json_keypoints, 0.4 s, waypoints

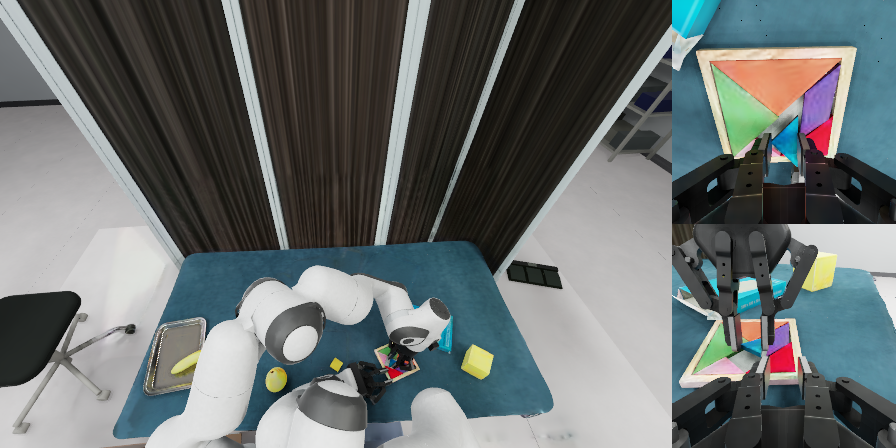R 243 -180 25, 30 -89 -35, -95 -32 0, 26. L 292 -216 36, -10 27 -96, -94 -35 0, 23. Camera -47 -15 1090, 69 -1 -72, -2 -100 -1
{"right": {"points": [206.4, -73.4, 67.0, 264.4, -172.3, 24.7, 220.9, -187.2, 24.8]}, "left": {"points": [304.1, -248.6, 150.6, 272.2, -223.2, 35.8, 312.2, -208.3, 35.9]}}

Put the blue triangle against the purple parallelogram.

{"right": {"points": [204.2, -62.3, 49.1, 261.8, -157.6, -1.2, 218.5, -172.8, -1.1]}, "left": {"points": [304.3, -251.7, 146.0, 280.4, -223.5, 31.0, 306.2, -214.0, 31.2]}}
